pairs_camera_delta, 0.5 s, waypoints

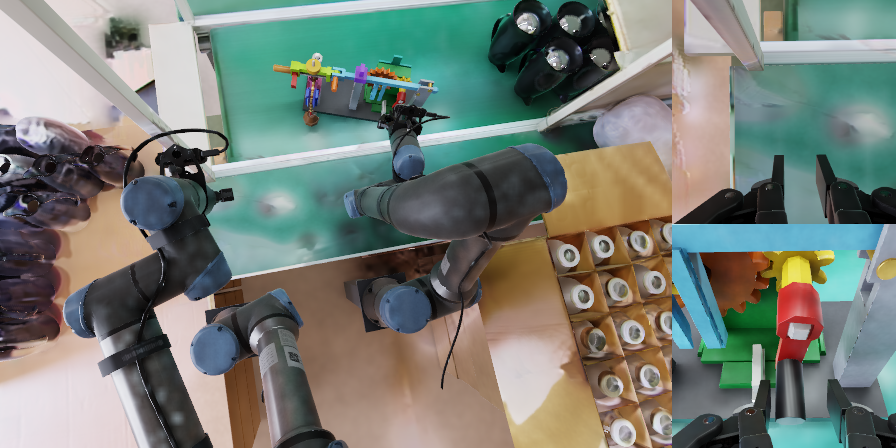R 199 -353 1008, 4 -67 74, 99 13 6, 40. L -294 -61 729, -13 -11 99, 98 -17 11, 23. Camera 994, 8 -15 -99

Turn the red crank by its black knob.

R: position x=-1 y=+20 z=-22 rotation rx=-0.5 ry=-0.4 rz=+0.4 grip=+1 | L: position x=+0 y=+0 z=+0 rotation rx=-0.3 ry=+0.0 rz=-0.1 grip=-1
